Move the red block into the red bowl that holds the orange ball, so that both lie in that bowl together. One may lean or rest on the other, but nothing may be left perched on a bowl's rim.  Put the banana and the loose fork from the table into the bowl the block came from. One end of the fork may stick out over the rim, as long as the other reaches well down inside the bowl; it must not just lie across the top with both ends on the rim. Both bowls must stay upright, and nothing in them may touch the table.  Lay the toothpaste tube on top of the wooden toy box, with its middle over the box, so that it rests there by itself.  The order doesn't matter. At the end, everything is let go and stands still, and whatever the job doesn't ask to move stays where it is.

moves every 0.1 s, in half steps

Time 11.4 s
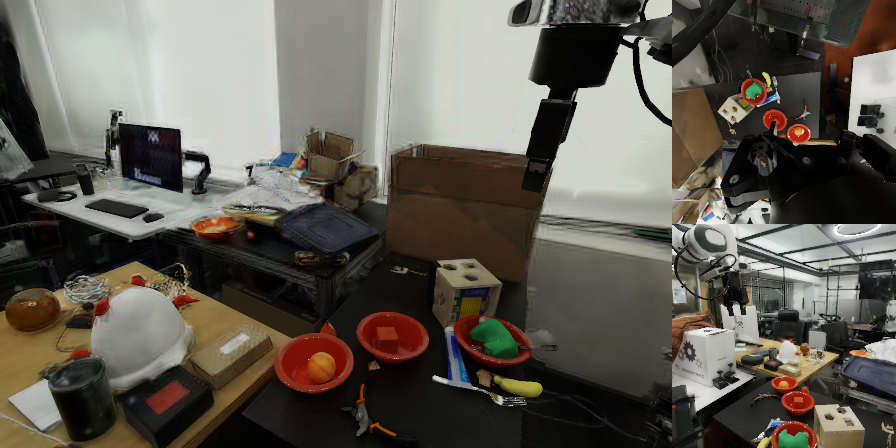C522 R562528356502599512443511419088e660432287

R502528510501508501472
R503556523501518501472
R502556524501518501474
R502570532503522503484
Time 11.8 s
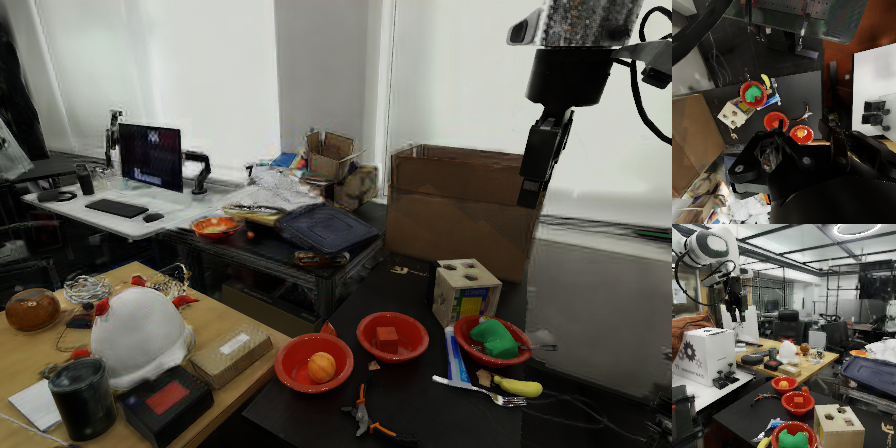C522 R562534357502599511438510422062e658432288

R501576537506524503494
R502586541506528503500
R502570532504522501500
R501572534504522501500
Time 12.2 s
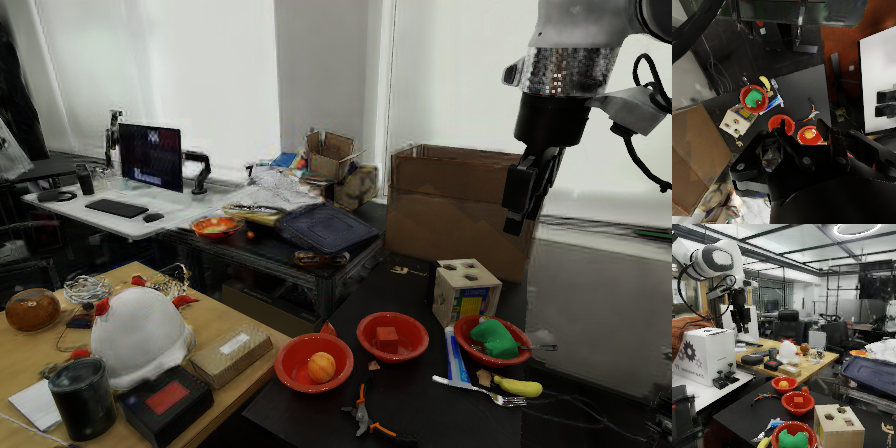C522 R563545362502599511429510430059e653431293

R499574538506524503500
R499584541507528504500
R501570534506522503500
R502574532504522501500
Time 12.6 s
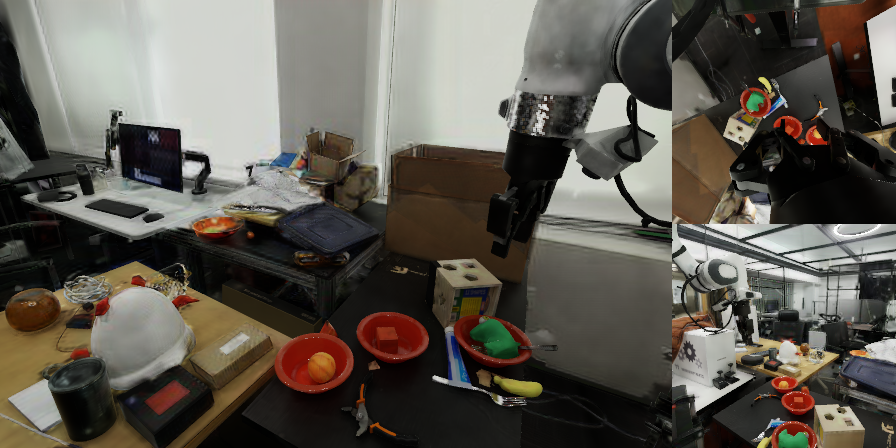C522 R564555366502599513422510439059e647431298

R499576535504524501500
R499584538506528503500
R498570531506522503500
R498574531503522503500
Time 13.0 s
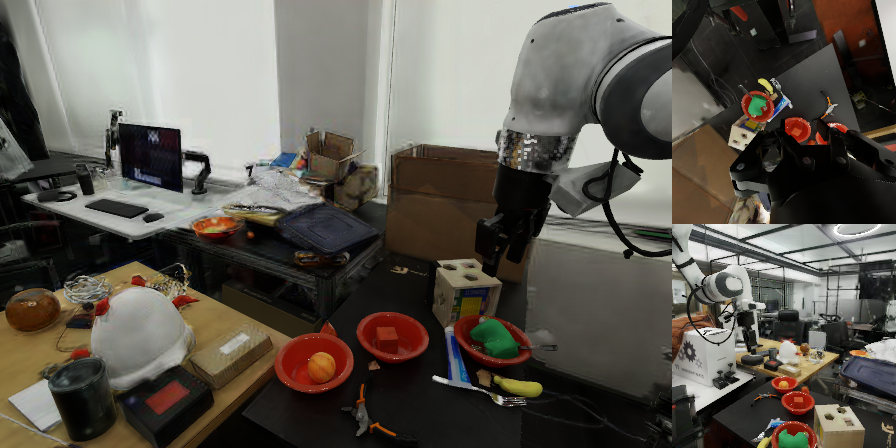C522 R565567371504599514414511450059e640433307

R496578533504524504500
R496584538504528504500
R495570534503522503500
R492574537501524504500
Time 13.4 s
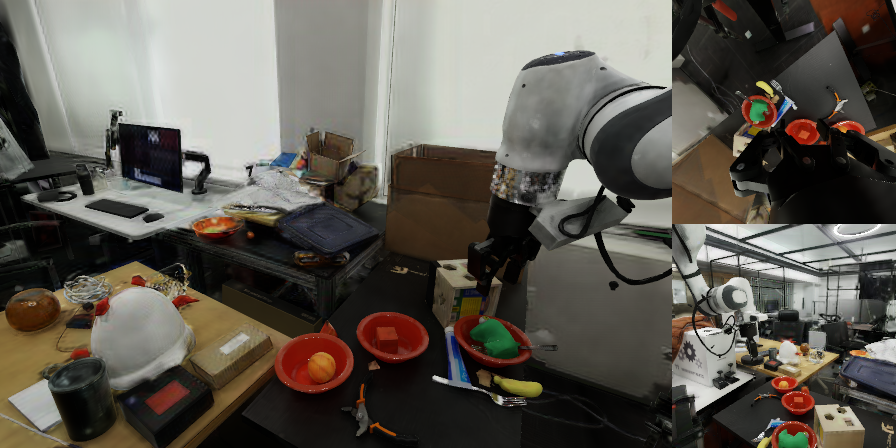C522 R566578374505599515409510460059e634435316

R491578544503526506500
R492586548504528504500
R494572541503522503500
R491576541503522503500
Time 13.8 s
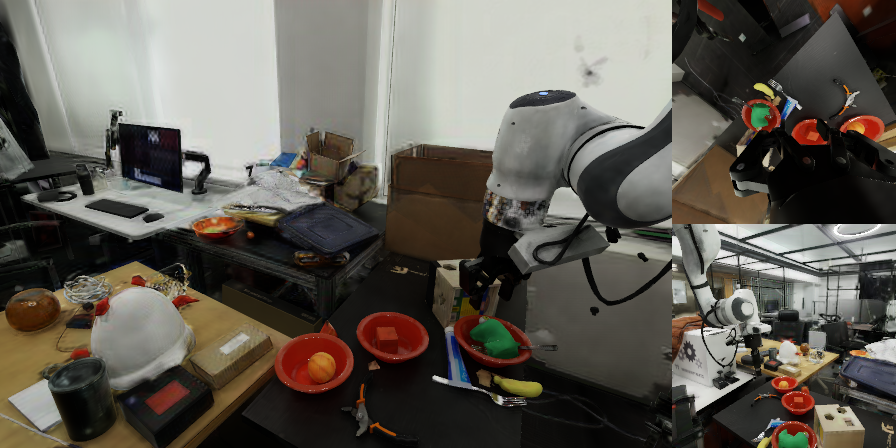C522 R567589379505599515405510472059e628440326

R488580541504524504500
R488588544504528504500
R488574536504522504500
R488578538504522504500
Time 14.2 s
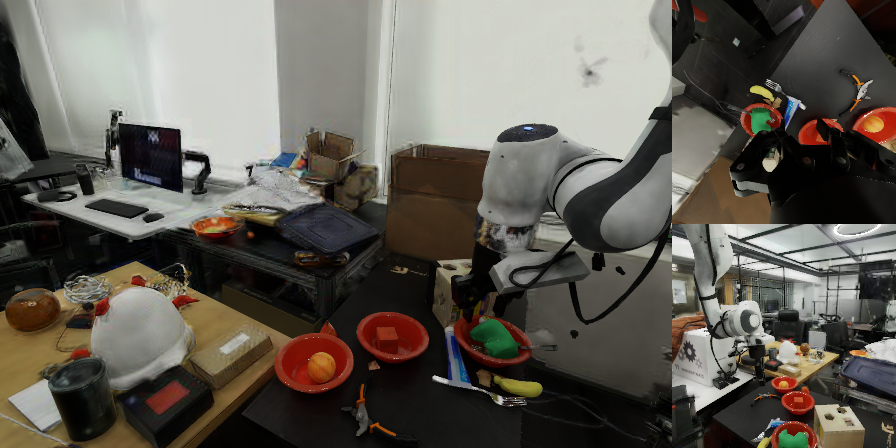C522 R568600383506599515402508484059e622446334

R488580541504524504500
R491588547506526503500
R489574540506520503500
R491578541506522503500
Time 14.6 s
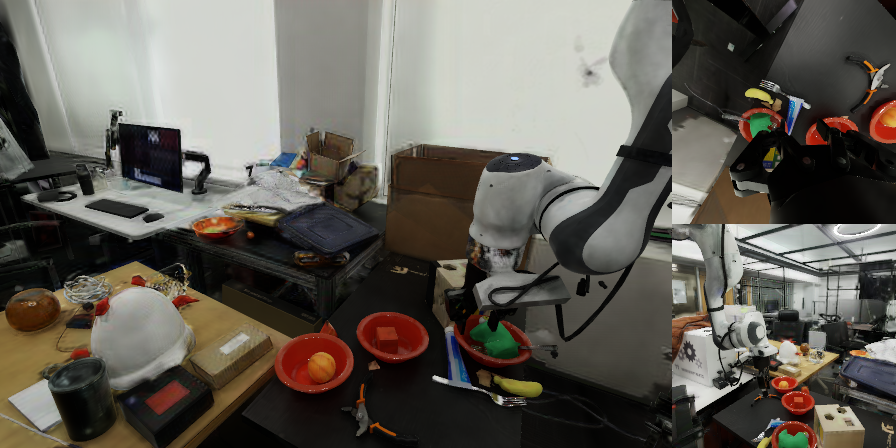C522 R568611387507599515400507496059e615454340

R491578541506522503500
R491578541506522503500
R491572541506520503500
R489554531506514503500
